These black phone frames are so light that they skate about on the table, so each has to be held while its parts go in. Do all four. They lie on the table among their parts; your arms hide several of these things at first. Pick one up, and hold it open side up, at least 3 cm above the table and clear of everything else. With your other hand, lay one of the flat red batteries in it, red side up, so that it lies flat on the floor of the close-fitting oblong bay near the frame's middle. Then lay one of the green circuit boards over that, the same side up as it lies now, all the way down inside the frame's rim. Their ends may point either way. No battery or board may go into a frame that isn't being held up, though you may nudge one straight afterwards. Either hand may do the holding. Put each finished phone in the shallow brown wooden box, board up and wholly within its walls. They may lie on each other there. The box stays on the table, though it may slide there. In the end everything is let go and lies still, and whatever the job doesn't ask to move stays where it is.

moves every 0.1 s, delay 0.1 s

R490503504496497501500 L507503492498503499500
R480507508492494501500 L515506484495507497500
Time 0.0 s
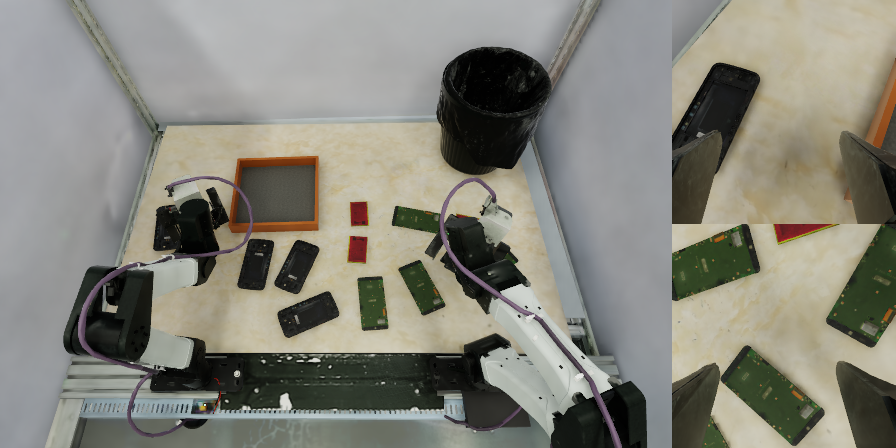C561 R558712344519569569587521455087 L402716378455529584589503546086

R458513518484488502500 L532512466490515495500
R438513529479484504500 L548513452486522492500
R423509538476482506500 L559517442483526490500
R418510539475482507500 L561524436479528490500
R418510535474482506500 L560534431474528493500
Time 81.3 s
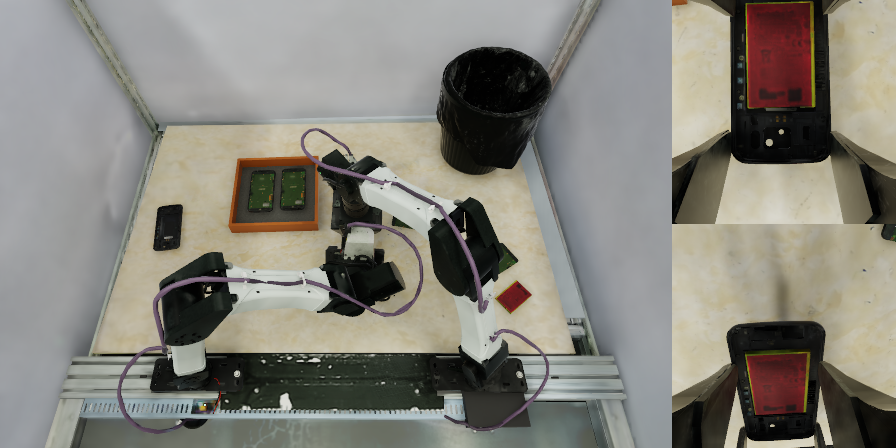C561 R502719364503597526600498494060 L502723340506560580600500493070

R516484508 L501499501502499492490
R530479511 L501499501503499485490
R554480509 L502498501505498473490
R573482505 L508491503507498461490
R571494501497490500500 L515486506510497462490
R557503503496480501500 L520483508511496467490
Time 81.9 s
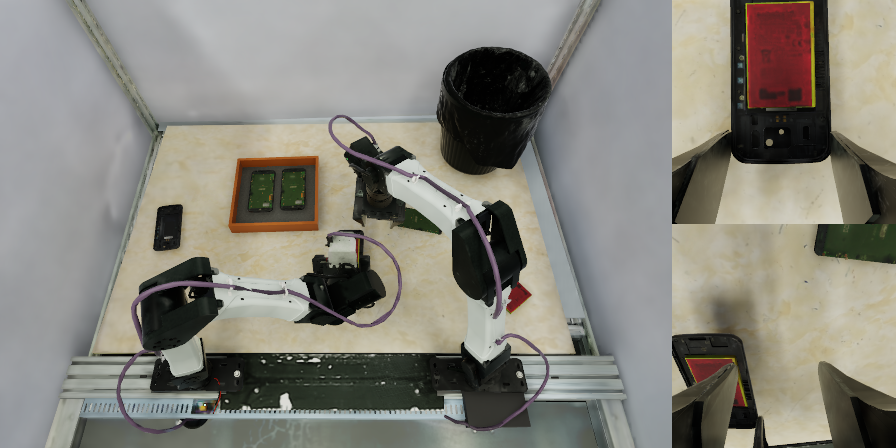C561 R519713367505596527599498489060 L497726338515556582599485493070

R528514512496466501526 L523481510519494484490
R509523516495454501526 L517482510526492499490
R498526520495447502519 L509487508531491511490
R495531523494444501500 L503492508533491518490
R496533526494444501500 L500489511525491515490
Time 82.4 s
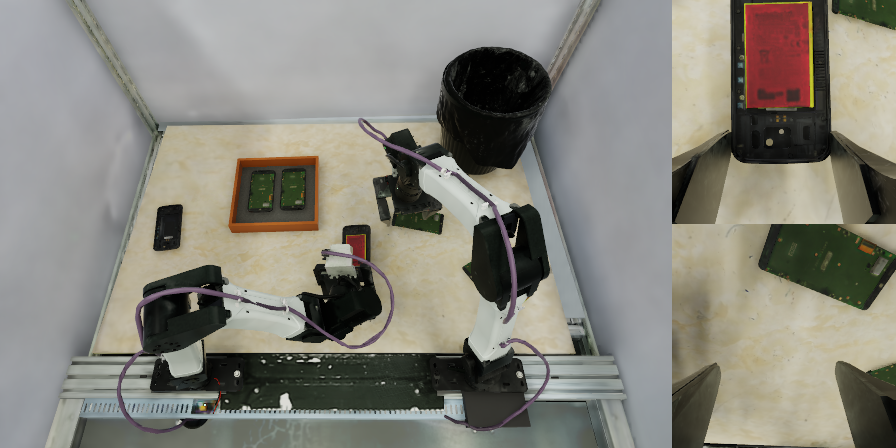C561 R532716370498597524597496525085 L502724337519536591597477489070

R496527530496444502500 L499485512517492510490
R494522532498444503500 L498487509499495509490
R494521532498443503500 L501490507485497509490
R495523528497445502500 L500495505473498511490
R496525523496446501500 L495501502465499512490
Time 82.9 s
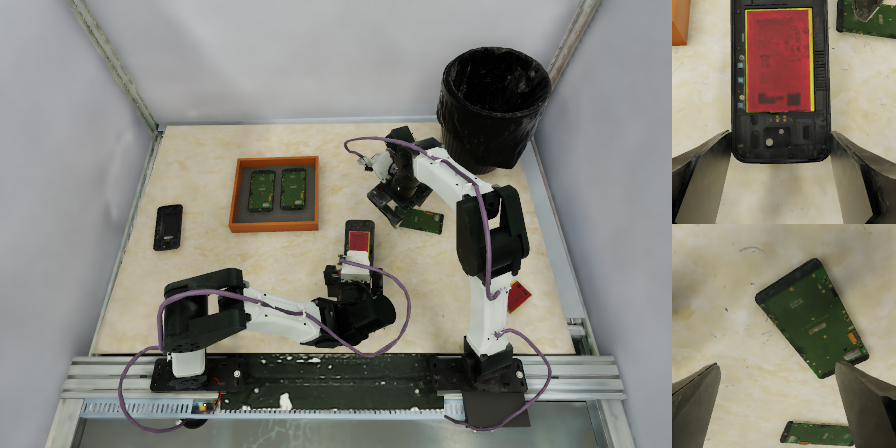C561 R533725381489598515566496575085 L505722339512530595599492490070

R497521515495457502500 L488506499469499511490
R496517508495467502500 L485511494475500510490
R496511503495479503500 L486513491483500508490
R495508501495486504500 L490509493490499505490
R495508500495492504500 L497501497495498501490
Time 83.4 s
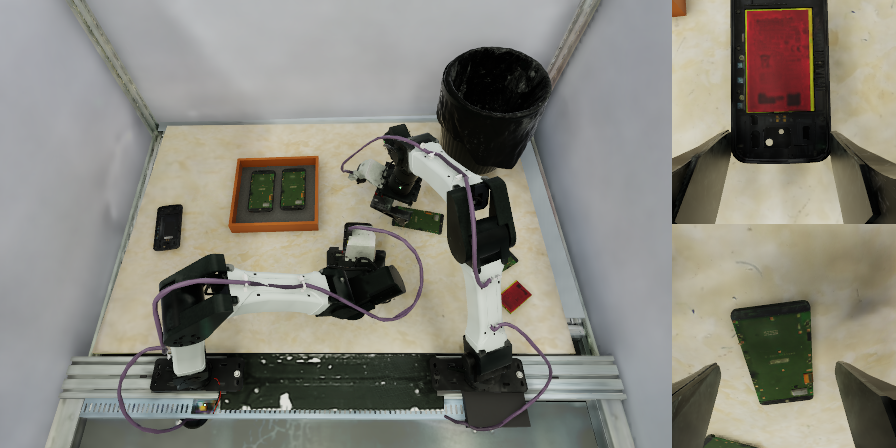C561 R533730387487599509531496595085 L503723340507557582600501491070

R495508499495494504500 L501498501497498499490
R495509499495496504500 L502497503498498498490
R495509498495496504500 L503496503
R496508498495497504500 L501499502
R497505498496498503500 L499501502
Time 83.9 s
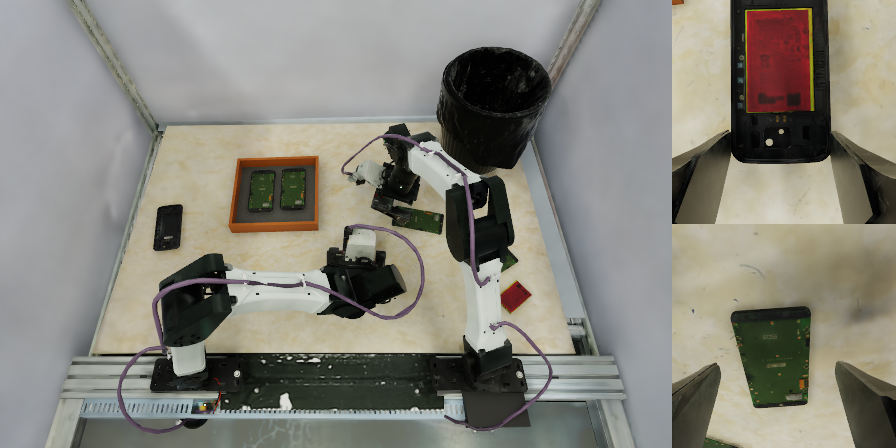C561 R532731387485599506526498596085 L503722339507560580600500492070

R498501499 L499501502
R498499500
hold
hold
hold
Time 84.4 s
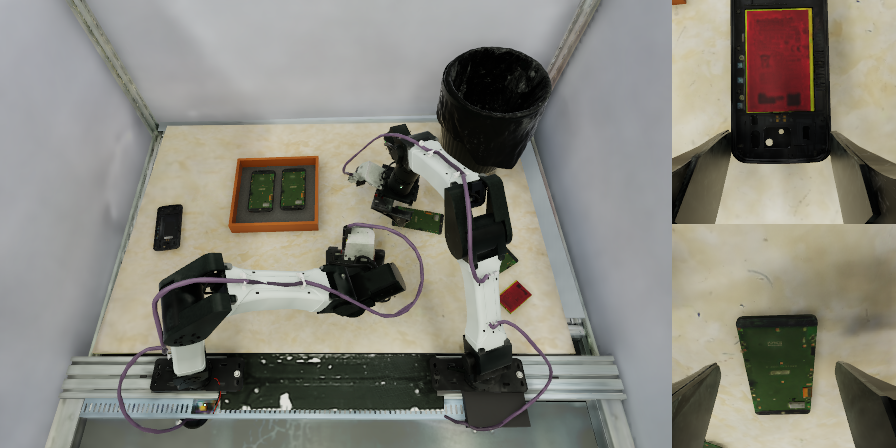C561 R532732387482598503525502597085 L502722339506560580600500493070

hold
R500504500501500499496
R501508500501499499500
R501512500501498499500
R502516498
R502518497500497499500
R503521496
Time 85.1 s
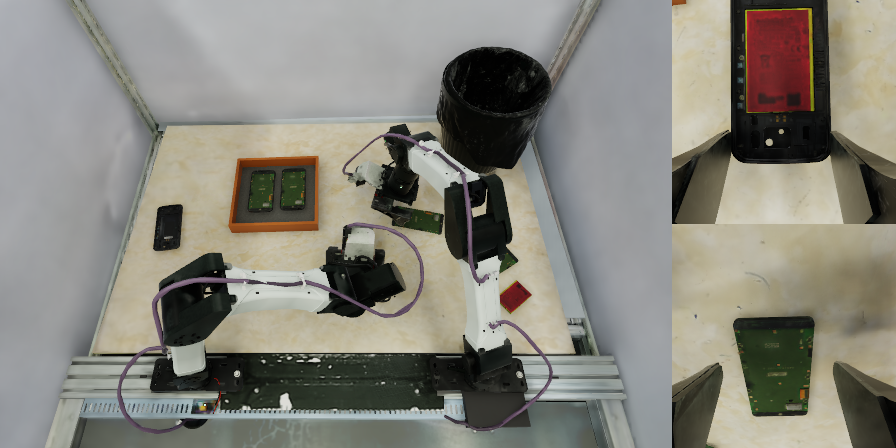C561 R532732387482598504524501597082 L502722339506560580600500493070

R503520496
R502520496
R502520496
R502519495
R502517495
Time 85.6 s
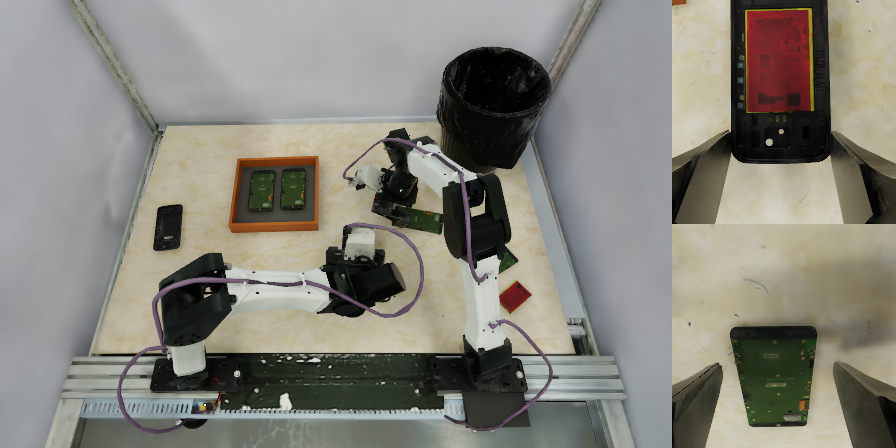C561 R532736387482598504522500598082 L502722339506560580600500493070

R502514495
R502512495
R502511495
R502511495
R502510495
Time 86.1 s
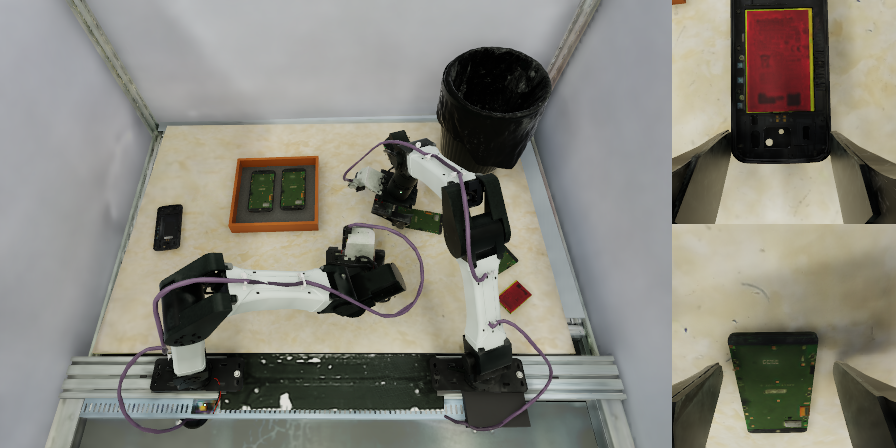C561 R532737387482598504522500598082 L502722339506560580600500493070

R501507497
R501503499
R501503499
R501503499
R501503499
R501503499
R501503499
R501503499
R501503499
R501503499
R501503499
R501503499500500499469
R501503499500500499469
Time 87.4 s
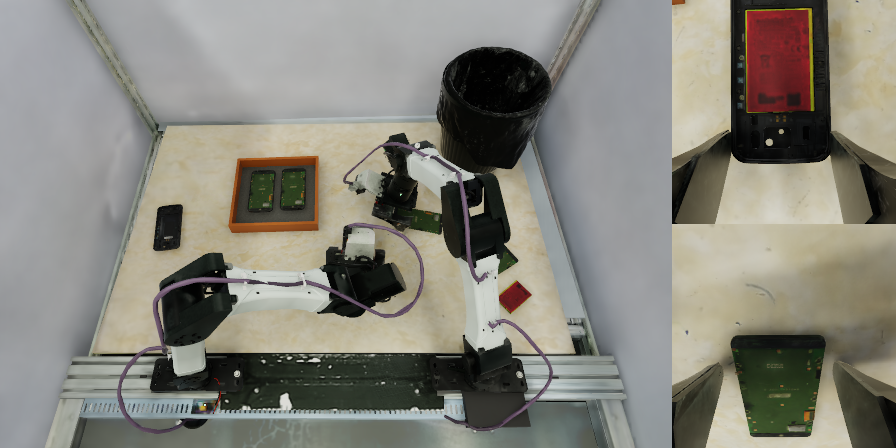C561 R532739387482598503522501598078 L503722339506560580600500493070

R500503497499500500477
R502499495498500500488
R502499495498500500488
R501500495498500500488
R500493495
R500487495
R498476493498506500490
R496465492499511500490
R492458488499525500490
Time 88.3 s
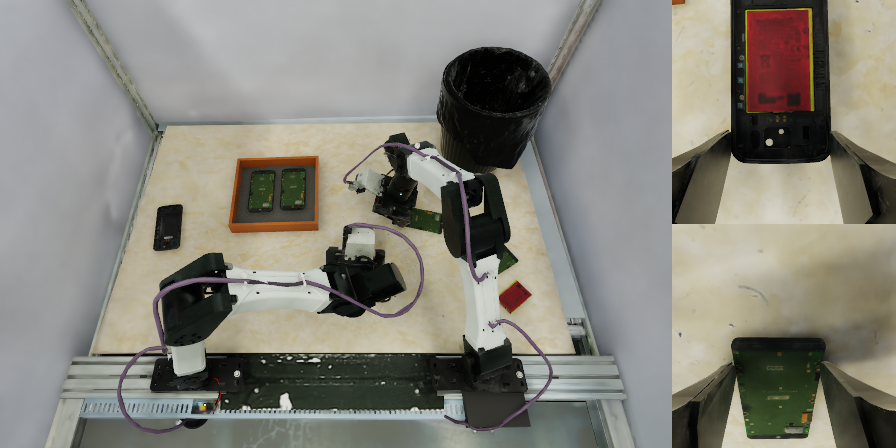C561 R532739387482598504523500597063 L503722339506560580600500493070

R488451485500536500490
R482446487503545500490
R480442489506550500490
R481444488506553500490
R484448487505555499490
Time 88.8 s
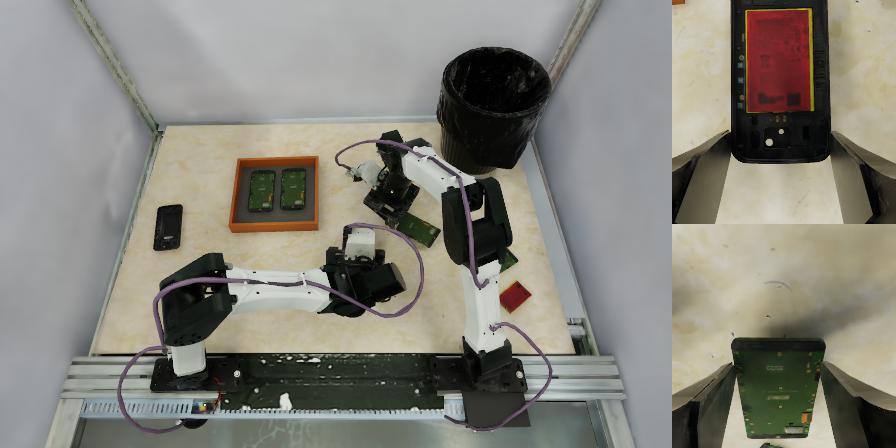C561 R528731381486599507558503581063 L503722339506560580600500493070

R485452485504556499490
R485453485504557499490
R484451486505556499490
R483448489507556499490
R473450495508547500490
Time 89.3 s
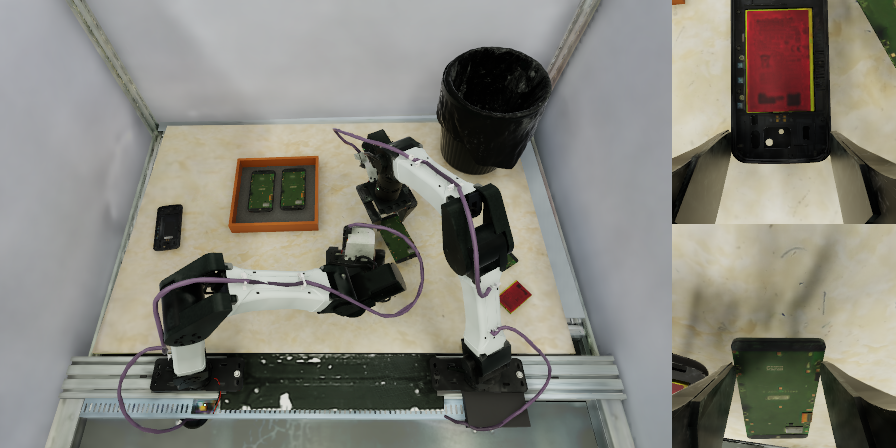C561 R522724372496599510594501535063 L503722339506560580600500493070

R464454499509539500490
R454464503509527501490
R448477504507517501490
R462495504504512499490
R479504503502509498490
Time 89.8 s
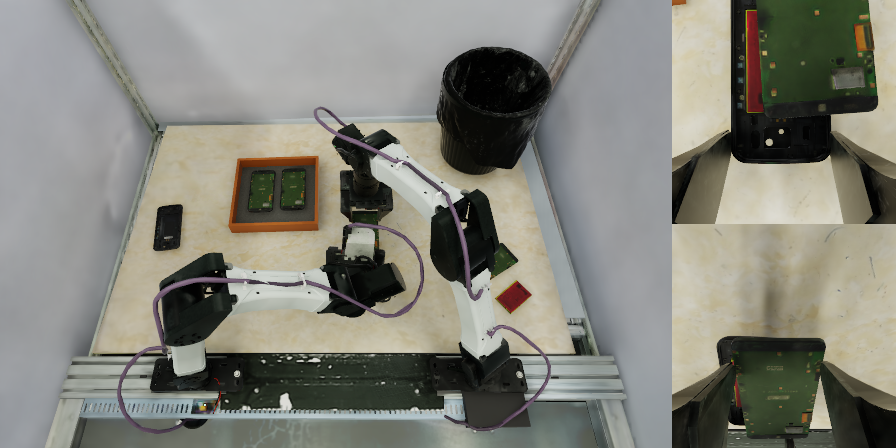C561 R506715371499599516600501503063 L502722339506560580600500493070

R494500503503508498490
R499491507505506499490
R501488507506505499490
R501488506505504499490
R501488506505504499490
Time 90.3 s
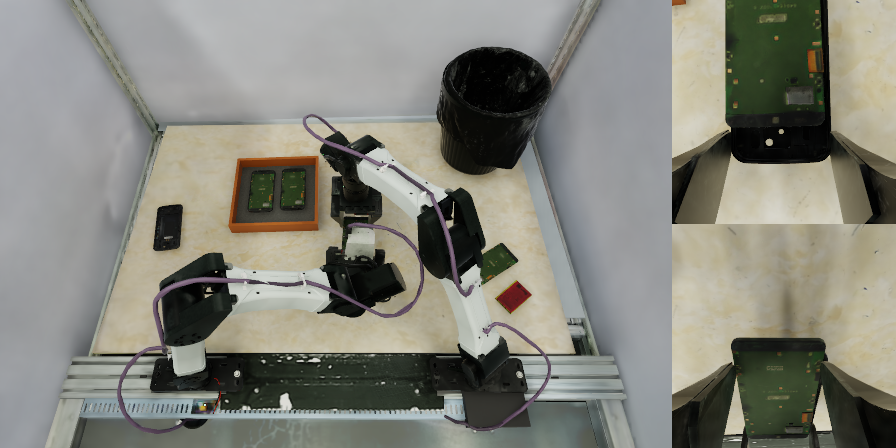C561 R502719370501599514600499499063 L503722339506560580600500493070

R501488506505503499490
R501488506505503499490
R501488505505503499490
R500488504504502500490
R499489503503501500490
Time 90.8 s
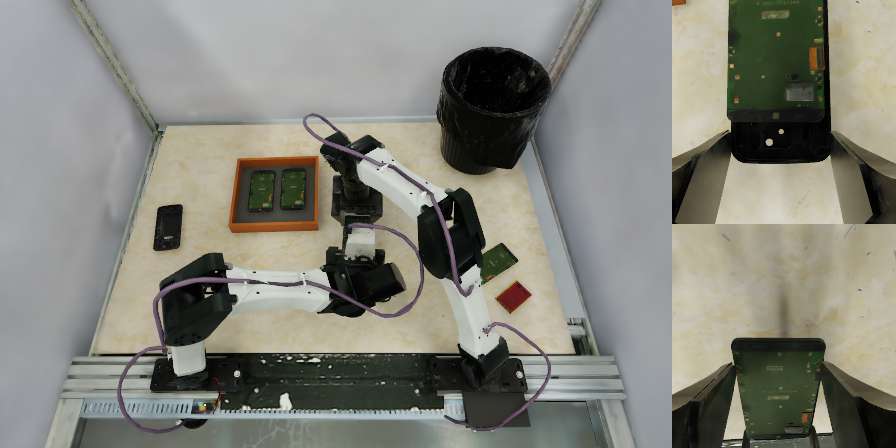C561 R503719371503599515600497496063 L503722339506560580600500493070

R498489502
R497490502
R498492501
R499495499
R500496499
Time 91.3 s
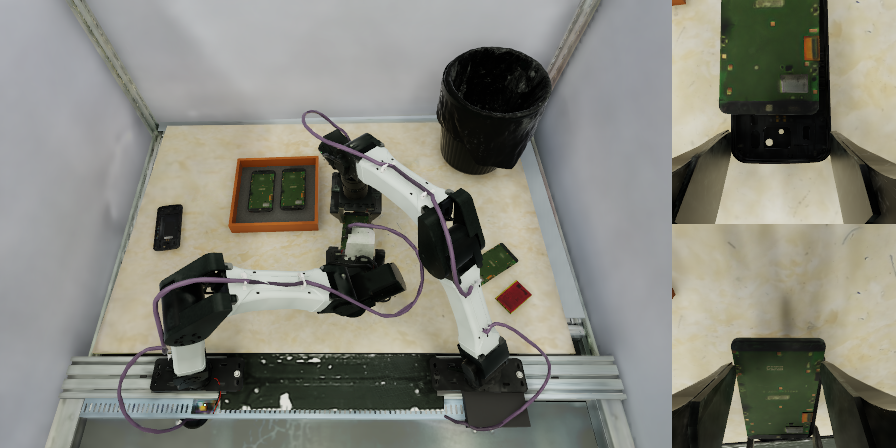C561 R502717372503598518600498495063 L503722339506560580600500493070

R500497499
R500497500
R500498500
hold
hold
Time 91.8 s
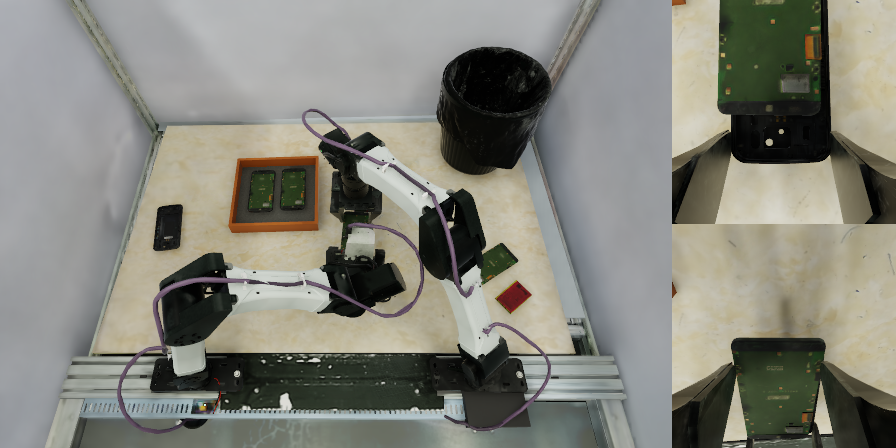C561 R502716372503598518600498495063 L503722339506560580600500493070

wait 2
R500500497500499501490
R501500495
R502501488499498502490
R503504483498497502490
R502509483498497501490
R498512485498497501490
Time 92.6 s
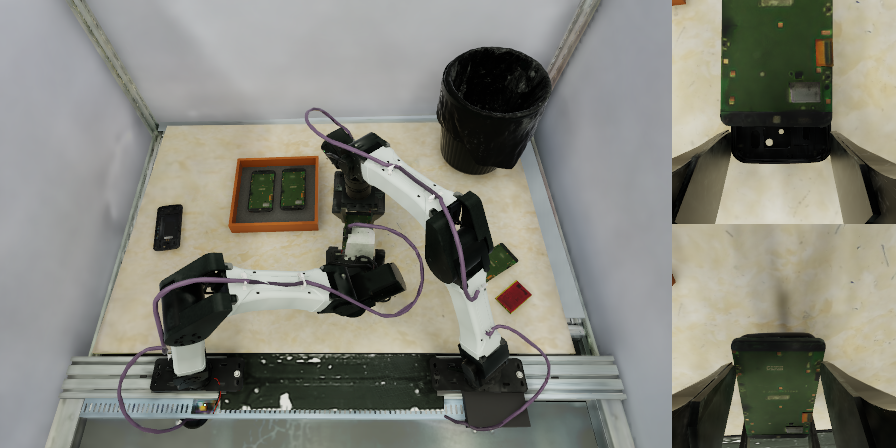C561 R504714369502598519600499495063 L503722339506560580600500493070

R496514488498498501490
R496515488
R497514490
R498515492
R498515492
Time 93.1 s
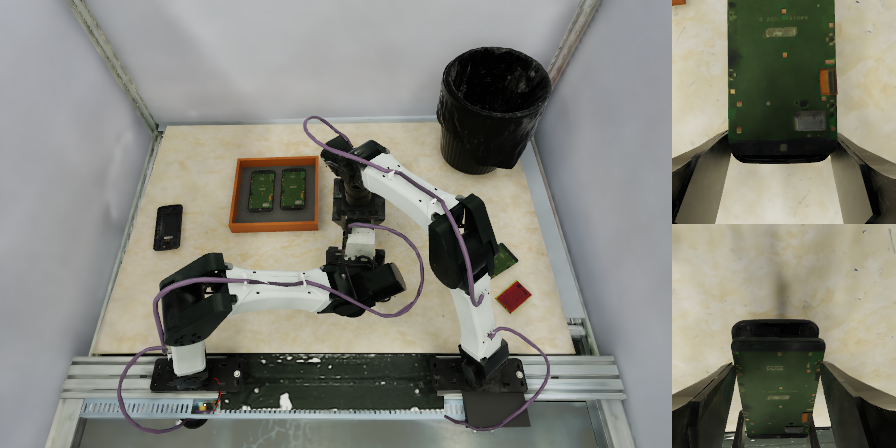C561 R503715366501598519600499498063 L503722339506560580600500493070

R498515493
R497514494
R497513495
R498512496
R498511495
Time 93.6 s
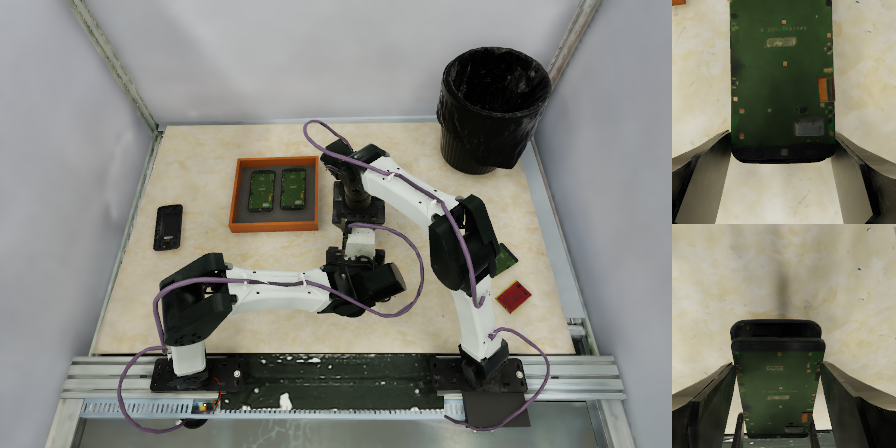C561 R503716365501598519600499498063 L503722339506560580600500493070

R498510495
R499510495
R499510495
R499509496
R498506498
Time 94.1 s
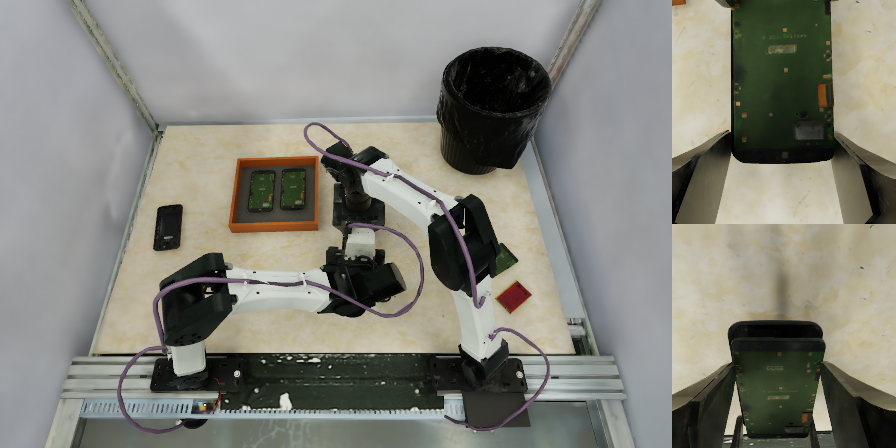C561 R503718364501598518600499498063 L503722339506560580600500493070

R498503500
R499502500
R500502499
R501502499
R501502499
R501502499
R501502499
R501502499
R501502499
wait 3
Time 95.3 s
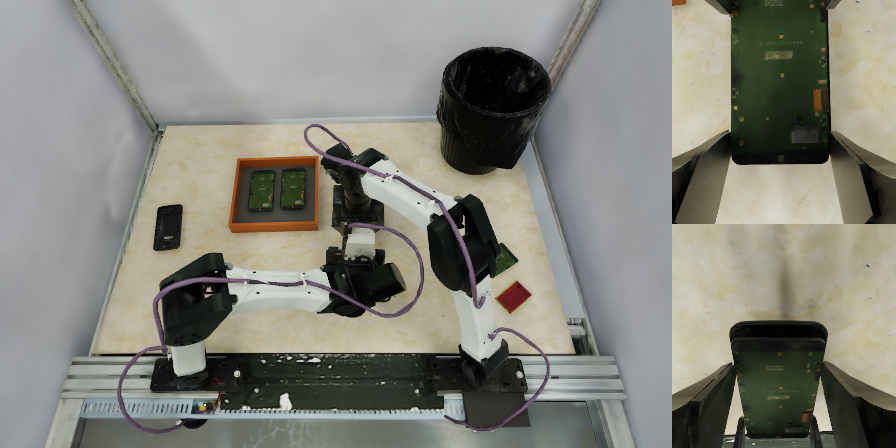C561 R503719364500598518600500497063 L503722339506560580600500493070

hold
R500501501
R500502502
R500502502
R500502502
R500502503
R500502502
R500502502500499500514
R500502502500499500512
R500502502500499500511
R500502502
R500502502
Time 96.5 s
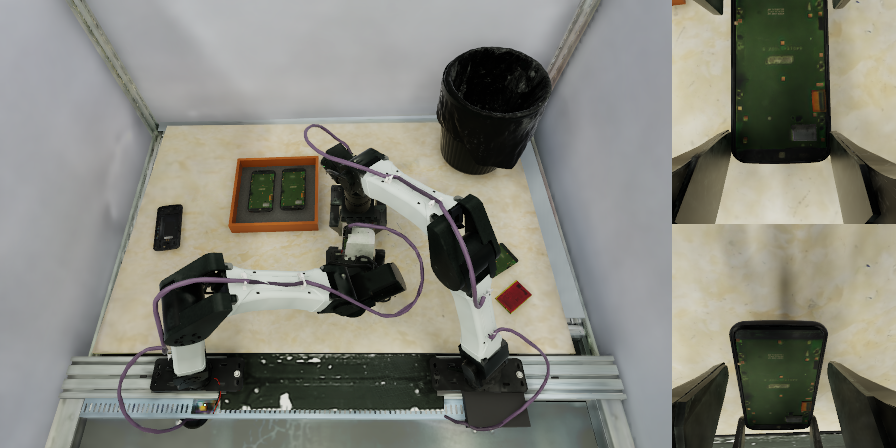C561 R503719364500598518600500497074 L503722339506560580600500493070

R500502502
R500496505
R501491507 L499500501
R514487505501504500500 L490500512
R528484502500507500500 L482500523500499500490
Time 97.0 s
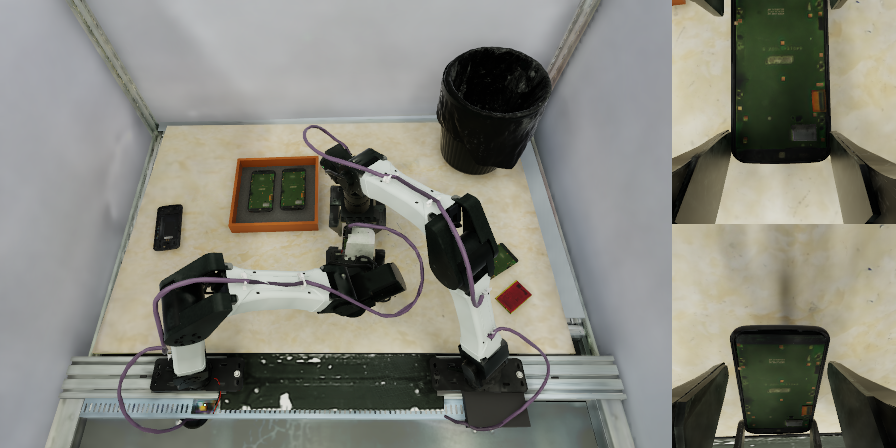C561 R502720364500598518600500498074 L503722339506560580600500493070

R553490491500514500512 L466500543501497500490
R573494479500518500512 L453498556501497500490
R582496471501521501509 L449491564502498498490
R578495475504523502500 L453486566502499496490
R574499479505523503500 L458485566503501495490
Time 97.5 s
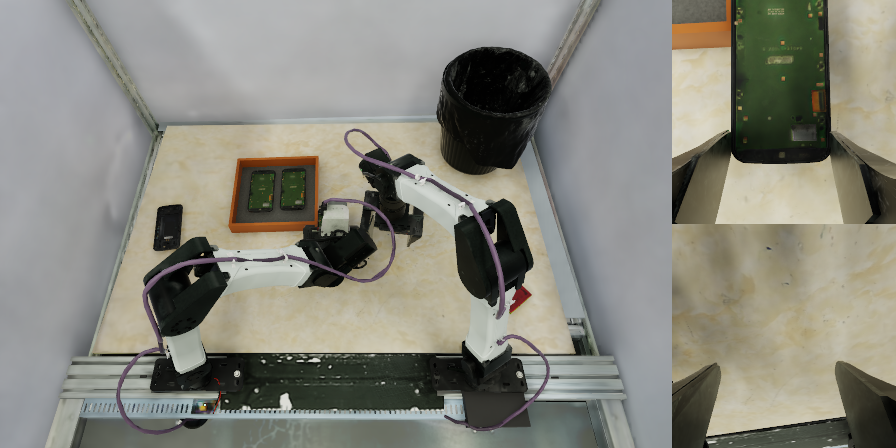C561 R526721358506599512598496481085 L486726358497561579600504501070

R573505478504523502500 L460488565503503496490
R574508477503523502500 L459490564503504497490
R574508476504522502500 L459491565503504497490
R574507476504520501500 L467492557503504497490
R575508475504519501500 L477494551503505497490
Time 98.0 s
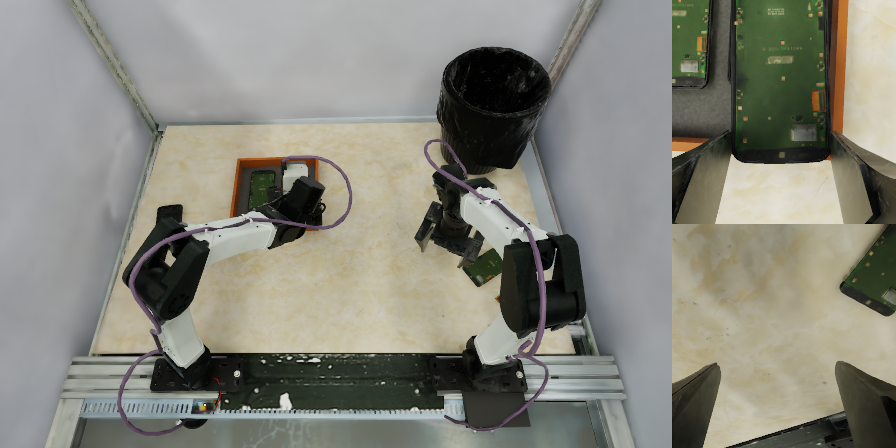C561 R557725348509599511587497450085 L464724383492561579600502508070

R575508476503517501500 L494494534503506497490
R575510475502517501500 L505493521503506497490
R573511475502515500500 L511491511503506497490
R571511475502514500500 L511491509504505496490
R555509480502509500500 L510491508504503496490
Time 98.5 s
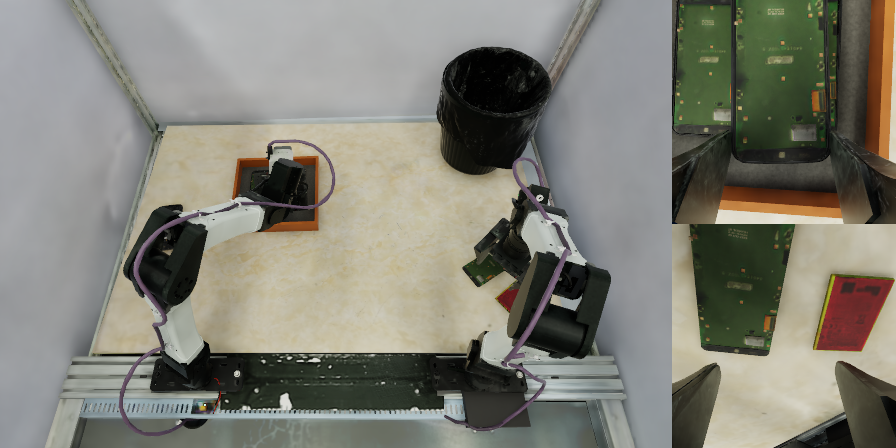C561 R588729337512599508567498426085 L457725393493562578600503506070

R541508485501506500500 L509492507504503496490
R519507492 L509492507503502497490
R506503498 L508492507503502497490
L507493506503502497490
L505495505503501498490
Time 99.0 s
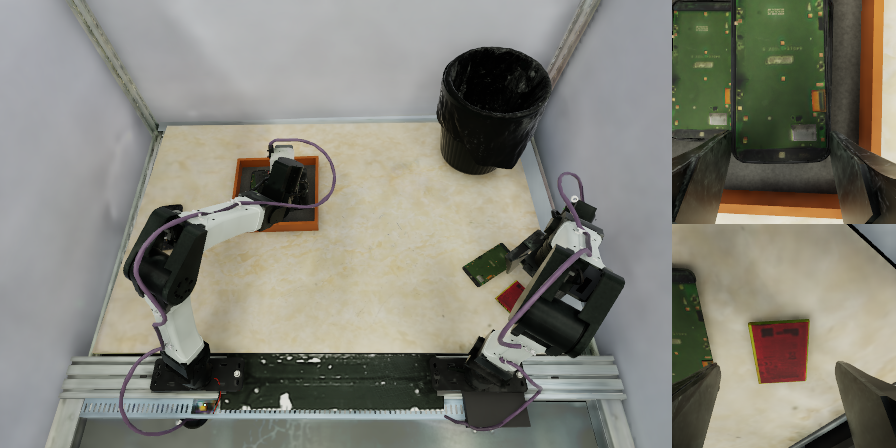C561 R601731332513599507560498420085 L458724393495561579600501505070

L504497503
L502498501
hold
hold
hold
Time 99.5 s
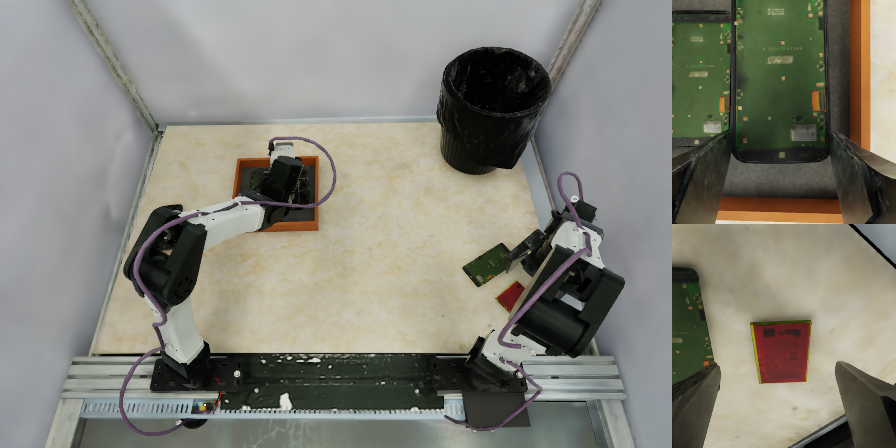C561 R601731333513599508561499420085 L459723395497559580600500504070

L500506499
L500511498
L501521498
L500532496
L498536494
L497536491
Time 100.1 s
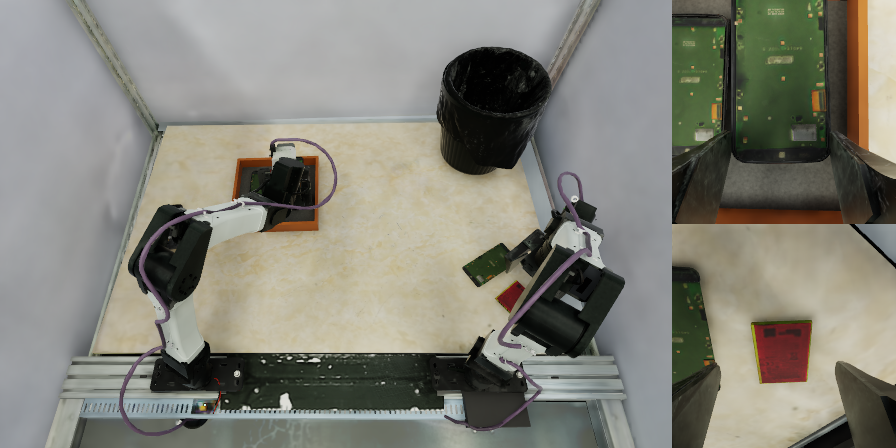C561 R601731333512599508561499420085 L460726396498558581600499504070

L497525492
L499514494
L499508495
L498508494
L497510493499500501514
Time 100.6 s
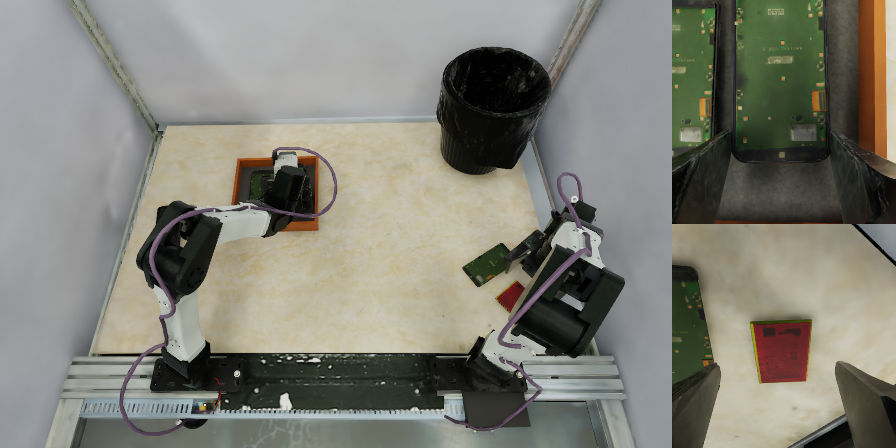C561 R601731332512599508561499420085 L460732396498558581600498504070

L497510492498500501512
L497510492498500501510
L497508493497500502500
L498506494
L498504496
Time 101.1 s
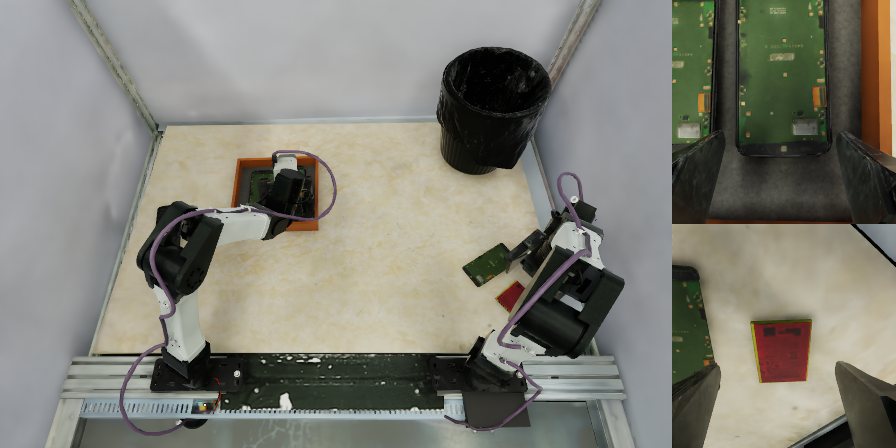C561 R601731332512599508561499420085 L460733395498558581600498504081

L498500497
L497495497
L496480497
L496463498
L482456495501499500505
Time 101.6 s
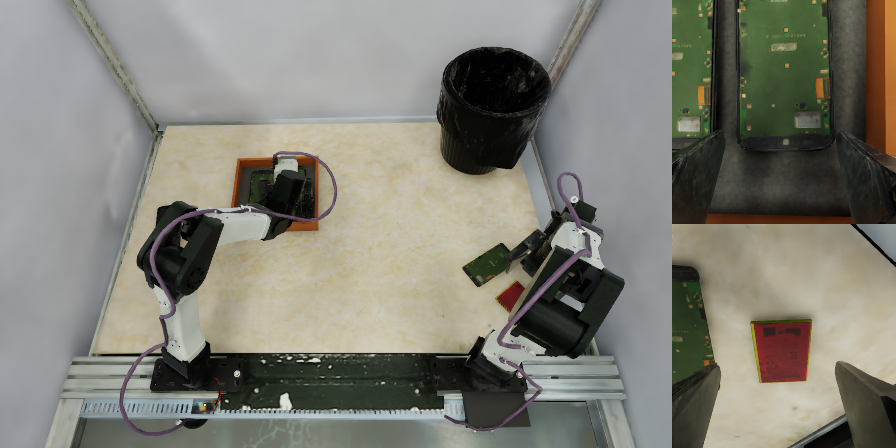C561 R601731332512599508561499420085 L459735393497561579600501503081

L469448495503499498505
L446459489504498497500
L426480480501498498500
L416499474
L421502475500500499500
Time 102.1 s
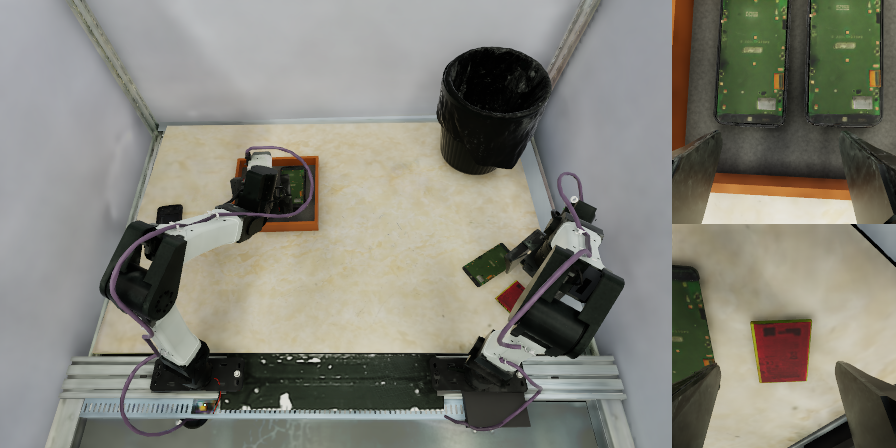C561 R601731332512599508561499420085 L442725387493561579600501508086

L428496480503503498500
L431491484506504497500
L430489485507505497500
L430491485507505498500
L431496481505506499500
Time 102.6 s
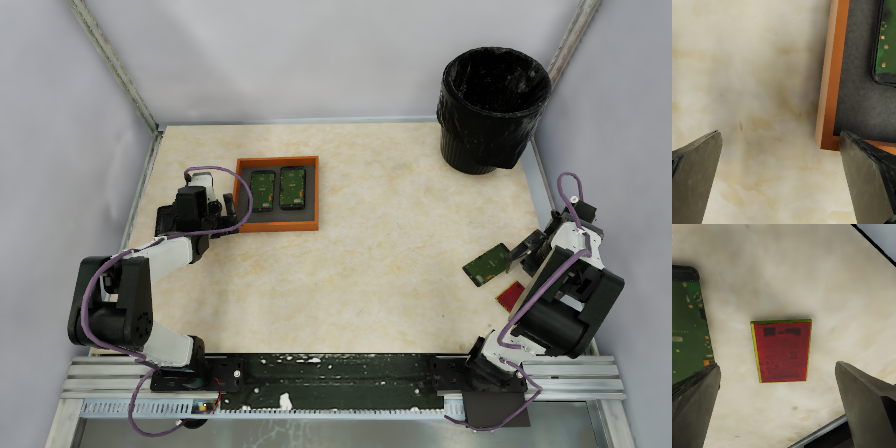C561 R601731332512599508561499420085 L409729376488563577599500515086

L432498481504507499500
L441496484505508499500
L449493489506509500500
L472494496505510500500
L489495501505510500500
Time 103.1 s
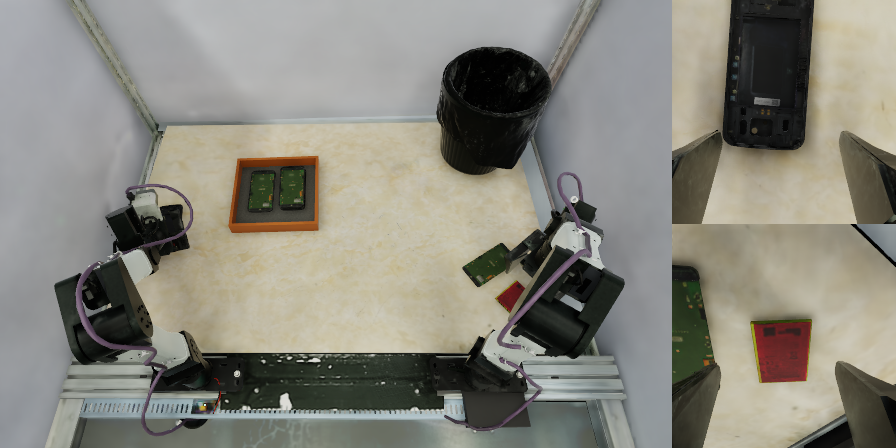C561 R601731332512599508561499420085 L380731366485563576598499520086

L500492507505509499500
L502490509505507499500
L502491508504506499500
L500491508504504500500
L499491507504504500500
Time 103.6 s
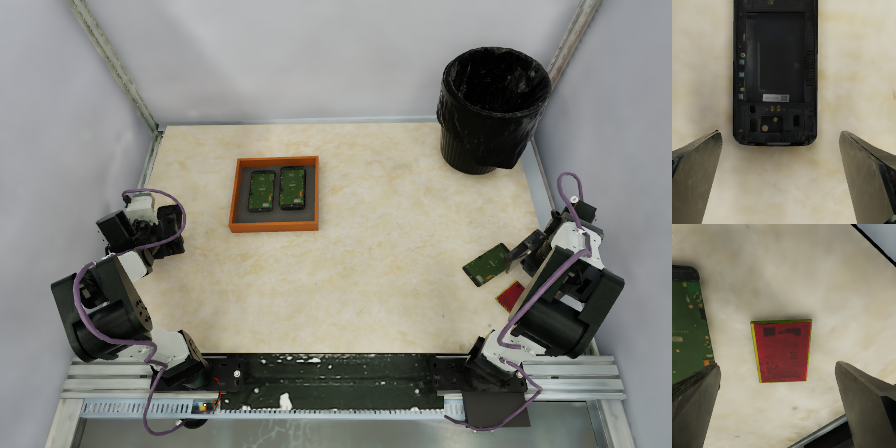C561 R601731332512599508561499420085 L379732366490563577599499514086

L499491507504503499500
L498491507504502499500
L497492506503501500500
L498493505
L499497503
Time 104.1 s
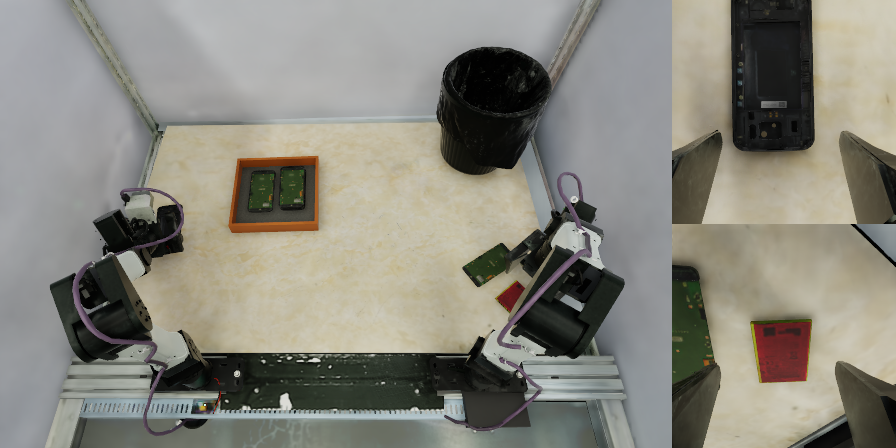C561 R601731332512599508561499420085 L379730367492561579599498511086

hold
hold
hold
R501504500500499500488 L498504500
R502508500500499500488 L497508500
R502514500500498500490 L496513500500499500500
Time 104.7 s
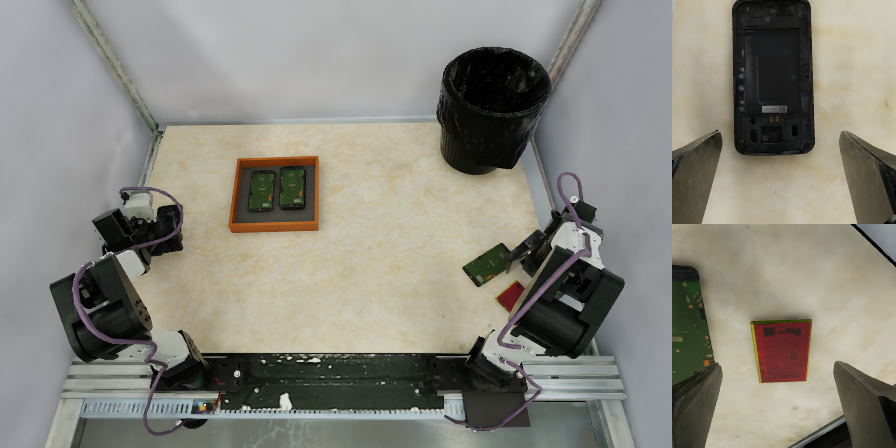C561 R601731332512599508561499421079 L379730368493560580599498511086

R503517500 L496515499
R504518500 L496514499
R504517501 L498514497500499500500
R504515501 L501514496
R503514502 L502515494
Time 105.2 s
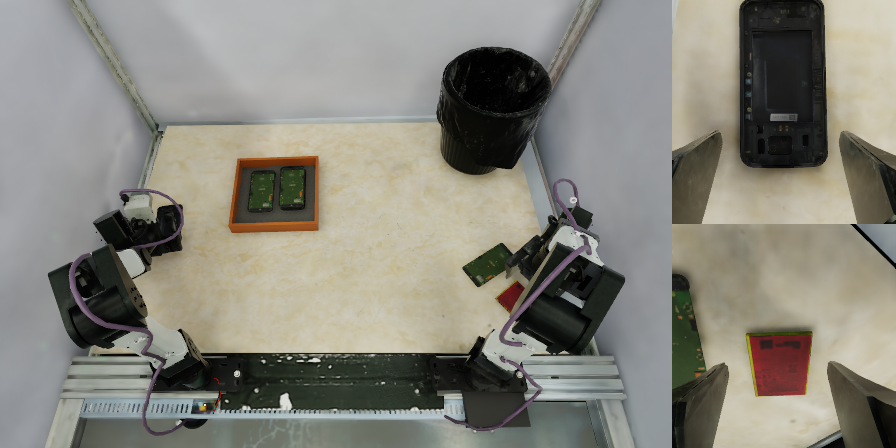C561 R601736332513599508562499421074 L377733369491559580599499512086

R503514501 L504517493
R502513500 L504516492
R502511500 L504514492
R501509500 L504512492
R501507500 L504510492
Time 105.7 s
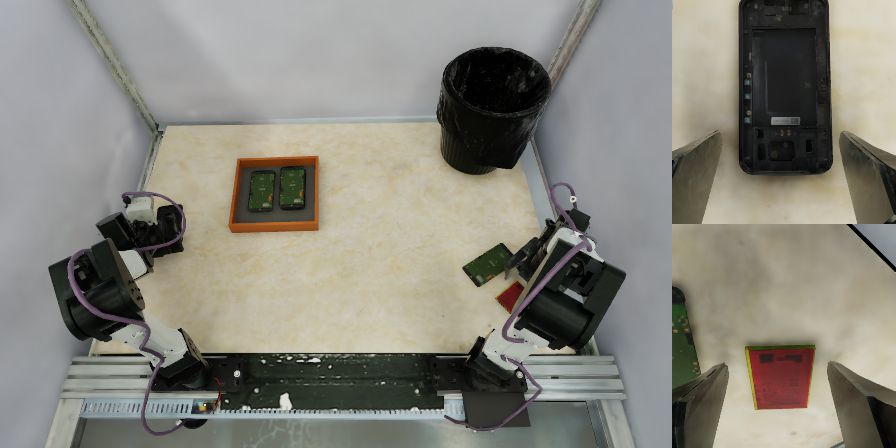C561 R602738333513599509562499421074 L376736370491558581599499512086

R501507499 L505510491
R500506498 L505510490497499498500
R500506498 L505510490497499498500
R500505498 L505510490497499498500
R500504498 L505509491498499498500
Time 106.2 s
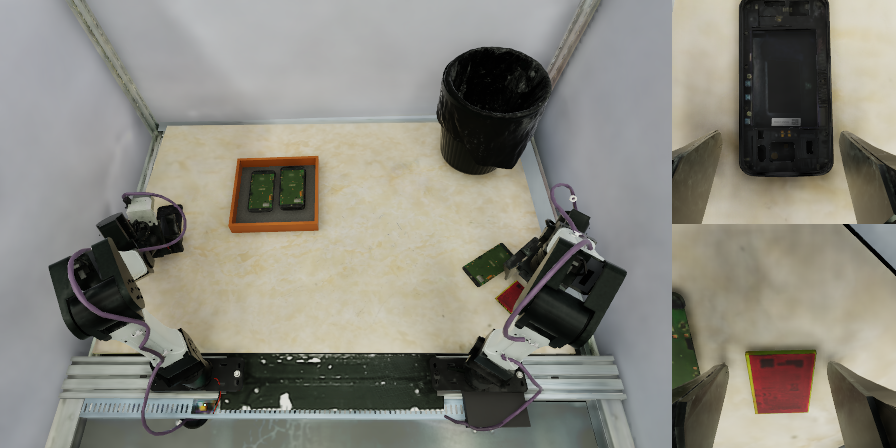C561 R602739333513599509562500421073 L377736369491558581599499512086

R500504499 L502505495
R500504499 L500502498
R500503499
R500503499
R499503499
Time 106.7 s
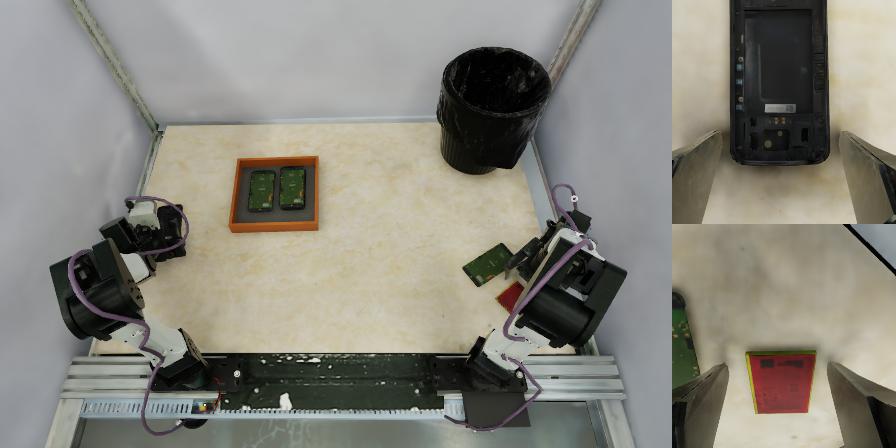C561 R602739333512599510562500422073 L378738368491560580599498512086

R499503499
R500503499
R500503499
R499503499
R499503499499499501463 L501500500499500500472
R500503499499499501463 L500500500500500500472
R499503498499499501472 L500500500500500500479
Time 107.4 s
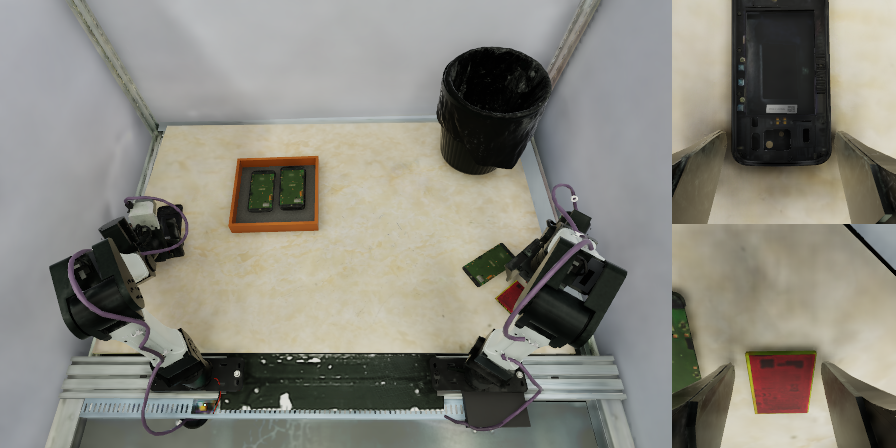C561 R602739333512599510563500422057 L377738368491560580599498512075

R500503498499500500489 L500500500500500500489
R500504498499500500489 L500500500500500500489
R500504498499500500489 L500500500500500500489
R500497498 L500494500
R500491498 L500488500
R493481501499498500490 L511477498
R486471503499496500490 L522467495
R472467511500492500490 L544462492500502501490
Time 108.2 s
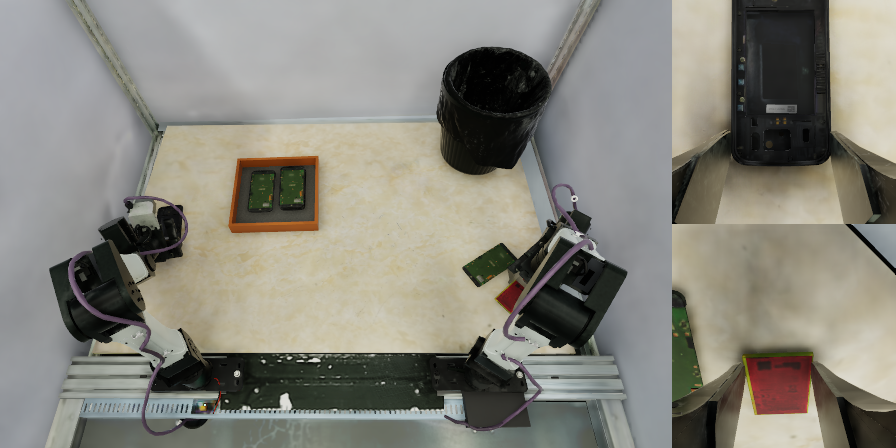C561 R601739332511599509563500422049 L378736367491560579599497513070

R463463520502489498490 L564466488500503501490
R456465526503488497490 L578479479497503500490
R454469525503488497490 L580489473495500498490
R454470523503490497490 L575493472494498499490
R455470524503491496490 L572495472495496500490
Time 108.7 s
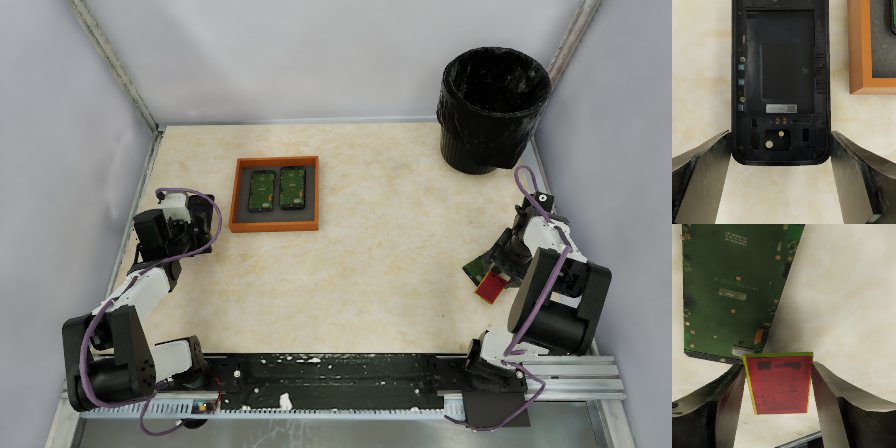C561 R584732338507599510578501437049 L406723364500556583600498501070

R455469525504491496490 L569500472495494501490
R455469526505491496490 L566504472496493502490
R455470525504491497490 L563505475497491502490
R455472524503491497490 L561501479499490503490
R454474524502491497490 L563495485501490502490
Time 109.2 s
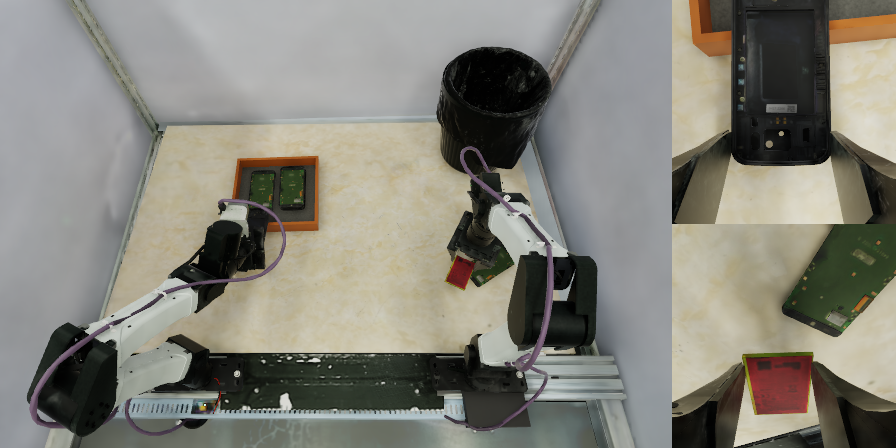C561 R565725346506599514589501454049 L440724353508562578600498492070

R454476523502491497490 L566489490504490501490
R453476522502491497490 L567487491505490500490
R453475522502490497490 L567489490505491501490
R453474522503490497490 L568490488505493501490
R453474522503489498490 L568490488505494502490
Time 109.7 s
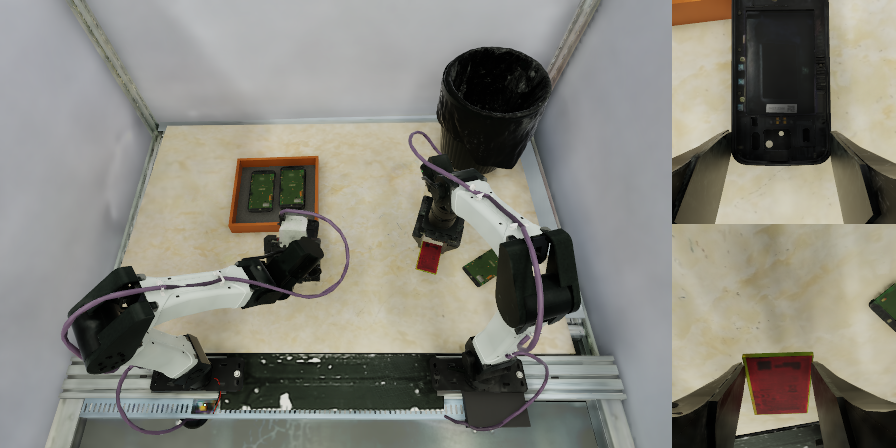C561 R545720355504599516596501472049 L472724346509563577600498491070

R453474521503489498490 L566490487505495502490
R453474522503489498490 L565491488505495503490
R452476520502490497490 L546491490505495504490
R451477518502490497490 L529492493505496504490
R449482512502493497490 L506492497505496505490
